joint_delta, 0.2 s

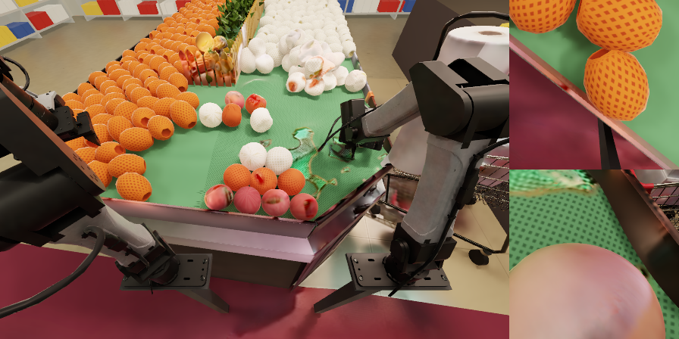R joints 6 114 54 12 40 21, 443 -339 -9, 56 -60 -57, -59 -77 23, 94. L joints 45 81 86 -78 5 15, 211 471 193, 25 14 -96, 50 -87 1, 94. Camera -121 36 511, 63 4 -78, 1 -100 -4

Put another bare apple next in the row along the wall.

R498504510498485488501
